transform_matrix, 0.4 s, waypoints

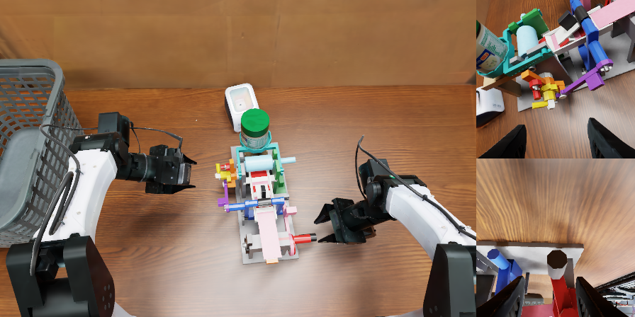R 247 -161 76, -5 56 -82, -100 -10 -1, 43. L 349 147 194, 15 -79 -60, -93 9 -36, 48. Camera 20 36 866, 48 0 -88, -2 -100 -1
right matrix: 0.084 -0.995 -0.049 0.247 -0.820 -0.097 0.564 -0.161 -0.566 -0.007 -0.824 0.076; gripper: 0.043
left matrix: -0.339 -0.928 0.153 0.349 -0.609 0.093 -0.787 0.147 0.717 -0.360 -0.597 0.194; gripper: 0.048

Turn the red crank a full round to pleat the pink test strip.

right matrix: 0.065 -0.997 -0.052 0.241 -0.813 -0.083 0.577 -0.143 -0.579 0.004 -0.815 0.050; gripper: 0.042
left matrix: -0.340 -0.928 0.152 0.350 -0.608 0.094 -0.789 0.147 0.718 -0.360 -0.596 0.194
